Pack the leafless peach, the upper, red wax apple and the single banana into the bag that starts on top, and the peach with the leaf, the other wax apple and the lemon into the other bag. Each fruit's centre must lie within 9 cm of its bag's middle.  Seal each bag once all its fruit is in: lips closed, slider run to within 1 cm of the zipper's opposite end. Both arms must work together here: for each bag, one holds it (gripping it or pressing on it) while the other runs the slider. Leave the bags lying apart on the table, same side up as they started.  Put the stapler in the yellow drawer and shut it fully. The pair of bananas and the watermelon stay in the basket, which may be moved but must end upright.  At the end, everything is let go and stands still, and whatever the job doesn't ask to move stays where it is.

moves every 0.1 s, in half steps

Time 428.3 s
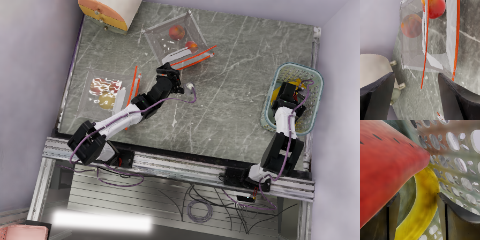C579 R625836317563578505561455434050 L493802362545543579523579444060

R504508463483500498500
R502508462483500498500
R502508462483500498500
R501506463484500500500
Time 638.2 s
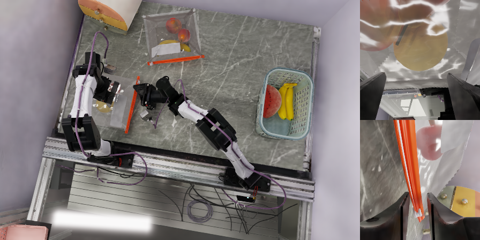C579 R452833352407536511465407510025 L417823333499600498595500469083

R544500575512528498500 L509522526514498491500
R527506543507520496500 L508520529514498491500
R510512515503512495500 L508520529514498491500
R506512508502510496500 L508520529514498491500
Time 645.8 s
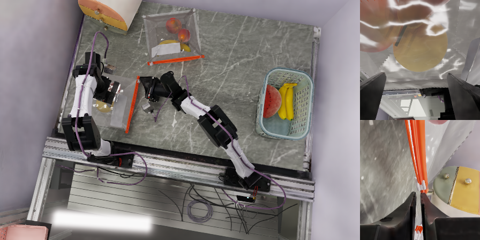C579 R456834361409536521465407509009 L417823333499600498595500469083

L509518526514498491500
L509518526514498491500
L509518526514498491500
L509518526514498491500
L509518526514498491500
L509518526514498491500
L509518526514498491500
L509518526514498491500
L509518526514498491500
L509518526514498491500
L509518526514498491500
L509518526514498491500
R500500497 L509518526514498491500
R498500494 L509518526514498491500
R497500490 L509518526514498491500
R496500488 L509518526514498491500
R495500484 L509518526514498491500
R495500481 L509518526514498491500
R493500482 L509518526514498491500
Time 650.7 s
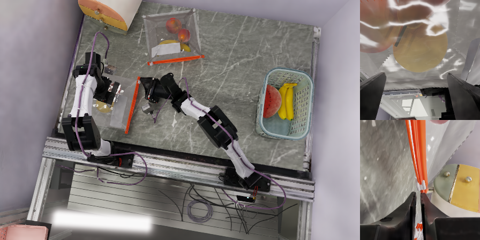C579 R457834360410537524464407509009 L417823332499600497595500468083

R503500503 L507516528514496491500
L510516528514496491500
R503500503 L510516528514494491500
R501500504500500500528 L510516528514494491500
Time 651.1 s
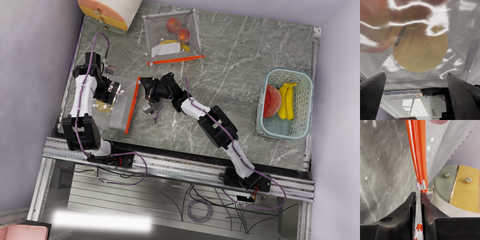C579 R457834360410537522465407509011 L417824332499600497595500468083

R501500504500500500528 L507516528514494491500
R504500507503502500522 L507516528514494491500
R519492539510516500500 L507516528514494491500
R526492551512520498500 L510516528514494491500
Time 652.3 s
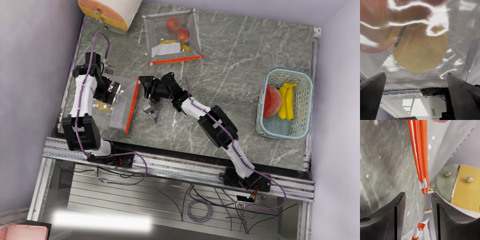C579 R458834360410537523464407510036 L417824332499600497595500468083

R493498495 L508516529514494491500
R493498495 L507516528514494491500
R493498495 L508516529514494491500
R493498495 L508516529514494491500
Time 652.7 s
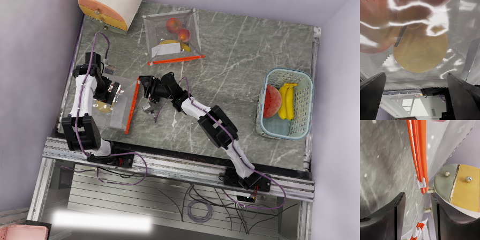C579 R457833361410537523464407509036 L417824332499600497595500468083

R495500494 L508516529514494491500
R495502494 L508516529514494491500
R496504493 L507516528514494491500
R496504493 L508516529514494491500
R497504490 L509518526514494491500
R497504487 L509520526514494491500
R496504485 L507522525514494491500
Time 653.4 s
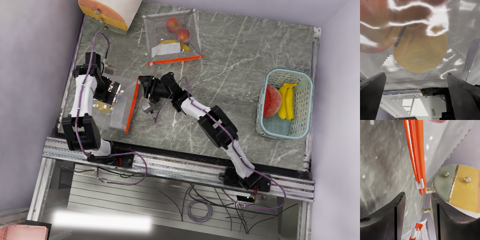C579 R457833360410537523465407509036 L417824332499600497595500468083

R497504484 L506524523514494491500
R502504483 L506524523515494490500
R503506482 L507526525516494492500
R506508482 L506528523516496492500
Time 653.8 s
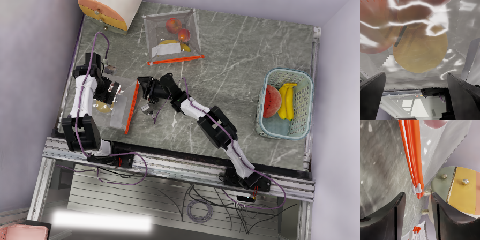C579 R456833359409536522465407508036 L417824332499600498595500468083

R506510479 L508530522514496491500
R508510478 L508530522514496491500
R509506480 L508530522514494491500
R509502480 L508528522514494491500
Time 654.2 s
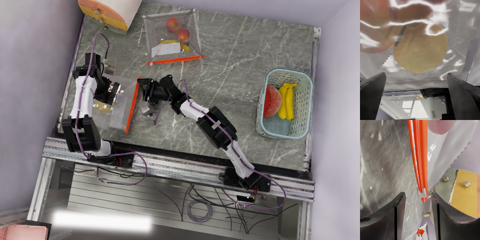C579 R456835357409537521464407508036 L417824332499600499595500468083

R509498482 L508530522511494491500
R510494487 L508530522511496491500
R510490490 L508528522511496491500
R508490491 L506526523514496491500
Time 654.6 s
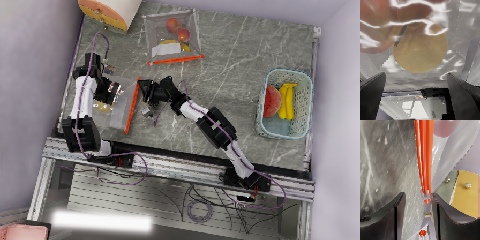C579 R456835356409537521464407508036 L417824332499600499595500468083

R508490491 L506526523512494493500
R509490492 L508526522512494493500
R506490492 L508528522512494493500
R506490498 L506526523512496493500
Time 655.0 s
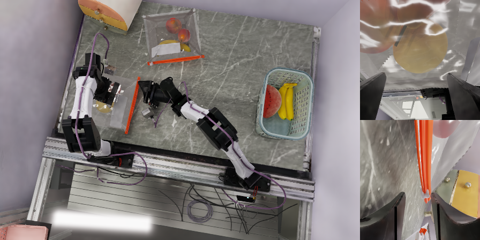C579 R456835355410537522464407508036 L417824332499600499595500468083

R503492500 L506528523512496493500
L506528523512494493500
L506526523512494493500
R501504502 L506526523512494493500
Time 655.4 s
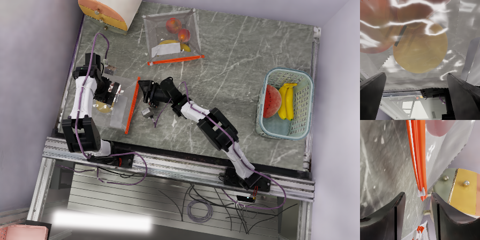C579 R457834355410537522464407509036 L417824332499600499595500468083

R500504500 L506526523512496493500
R500504500 L506526523512496493500
R500504500 L506526523512496493500
R500504500 L506526523512494493500
L506526523512494493500
L506526523514494491500
L506526523514496491500
R498504501500500500495 L506526523512496493500
R496504501500500500495 L506526523512496493500
R496504501500500500490 L508528522512494493500
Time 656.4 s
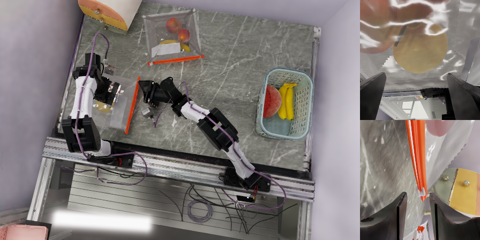C579 R457834355410537522465407509031 L417824332499600499595500468083

R496504501500500500490 L506526523512494493500
R496504501500500500490 L506526523512494493500
R496504501500500500490 L506526523512496493500
R496504501500500500490 L506526523512496493500
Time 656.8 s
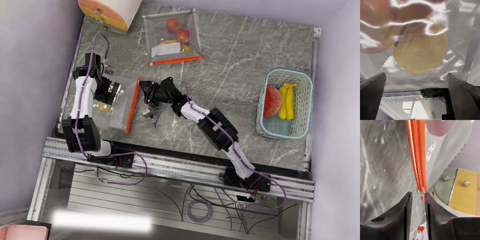C579 R457834355410537522464407509017 L417824332499600499595500468083

R496502501500500500491 L506526523512496493500
R497502503500500500493 L506526523512494493500
R498502501500500500495 L506526523512494493500
R498504501500500500495 L506526523512494493500
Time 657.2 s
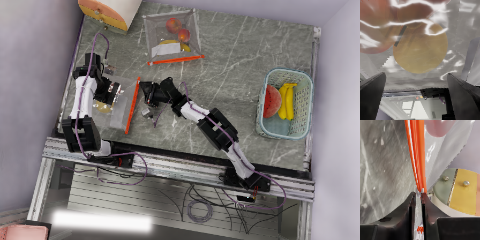C579 R456834355410537522465407509010 L417824332499600499595500468083

R498504501500500500495 L506526523512496493500
R498504501500500500495 L506524523514496491500
R498502501500500500505 L506524523514496491500
L506524523512494493500
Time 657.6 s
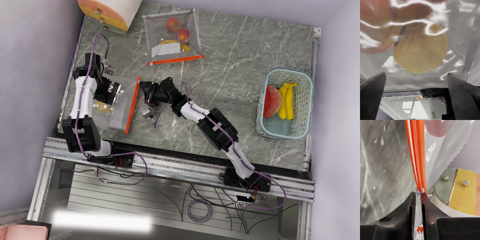C579 R456834355410537522465407509010 L417824332499600499595500468083

L506526523512494493500
L506526523512494493500
L506526523512496493500
L506526523512496493500
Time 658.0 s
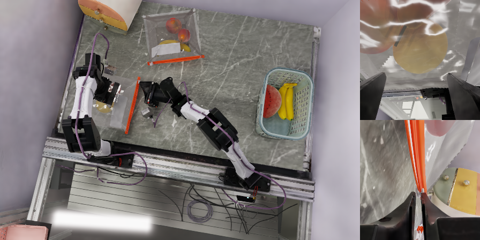C579 R456834355410537523464407509010 L417824332499600499595500468083

L506526523512496493500
L506524523512494493500
L506526523512494493500
L506526523512494493500
L506524523512496493500
L506524523512496493500
L506524523512496493500
R495502491 L506524523512494493500
R492502484 L506524523512494493500
R490502472 L506524523512494493500
R487502459 L506524523512496493500
R487502449 L506524523512496493500
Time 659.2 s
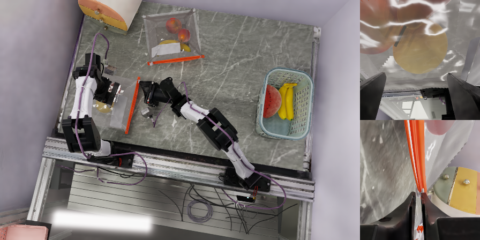C579 R456834356410536524465407509010 L417824332499600499595500468083

R486504442 L506524523512496493500
R485504437 L506524523514496491500
R487504443496494498500 L506524523514496491500
R488504440493492498500 L506524523512496493500
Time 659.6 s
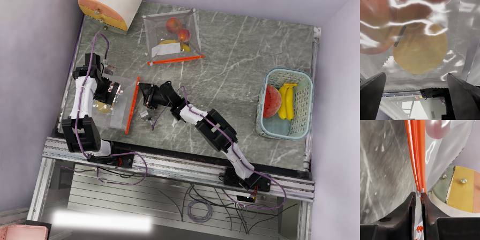C579 R456834354410534527466406507010 L417824332500600499595500468083

R488504440493492498500 L508526522512496493500
R487504436492492496500 L508526522512496493500
R487504433492492496500 L506524523512496493500
R488504438493492495500 L506526523511496491500
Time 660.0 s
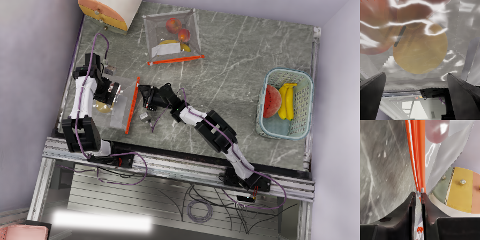C579 R455834351410534527467406507010 L417824332499600499595500468083

R489504442492492496500 L506526523511496491500
R491504448492492496500 L506524523512496493500
R491504451492492496500 L507524525514496491500
R491504451492492496500 L507524525514496491500
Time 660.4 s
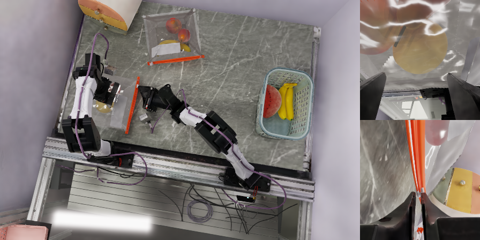C579 R455834350410534527467406507010 L417824332499600499595500468083

R491504451492492496500 L506524523512496493500
R491504451492492496500 L506524523512496493500
R491504451492492496500 L506524523512496493500
R492504452493492495500 L506524523512496493500
R492502452492492496500 L506524523512496493500
R492504452492492496500 L506524523512496493500
R492504452492492496500 L506524523512496493500
R492504452493492495500 L506524523512496493500
R492504452493492495500 L506524523512496493500
R500500500500500500500 L506524523512496493500
L506524523512496493500
L506524523512496493500
L506524523512496493500
R499498496496498498500 L506524523512496493500
R498498494491498495500 L506524523512496493500
R496498493486498493500 L506524523512496493500
R498498491482496491500 L506524523512496493500
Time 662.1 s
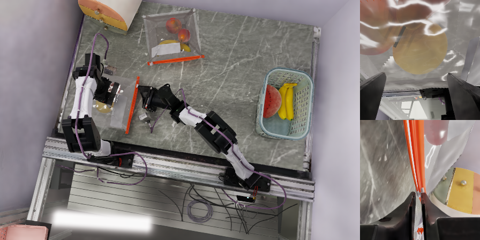C579 R455834351410535527466406508010 L417824332499600499595500469083

R499500486481496490500 L506524523512496493500
R499500477478494489500 L506524523512496493500
R497500461481494492500 L506522523512496493500
R494500448484494493500 L506522523512496493500
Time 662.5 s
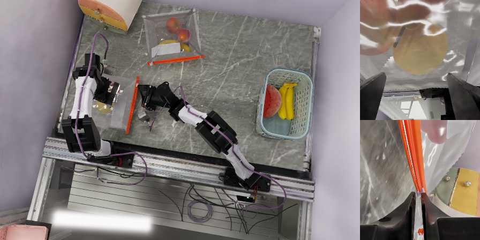C579 R454834352411538526463408511010 L416824332500600499595500469083

R492500437485494494500 L506522523512496493500
R492502427485494494500 L506522523512496493500
R490500418486494496500 L506522523512496493500
R489502416489494496500 L506522523512496493500
